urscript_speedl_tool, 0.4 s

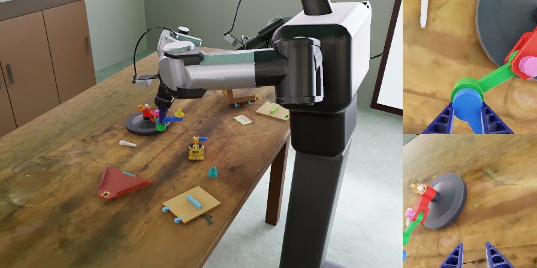R 50 628 1477, -86 51 3, 35 55 76, 22. L -134 696 1262, -29 95 9, 22 -2 98, 26. Camera 788, 0 51 86, 100 0 0

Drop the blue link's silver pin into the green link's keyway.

speedl(in_tool([0.000, 0.000, 0.000, 0.00, 0.00, 0.00]), a=5) # right
rq_move(200) # right
speedl(in_tool([-0.002, 0.001, 0.008, 0.00, 0.00, 0.00]), a=5) # left
rq_move(255) # left
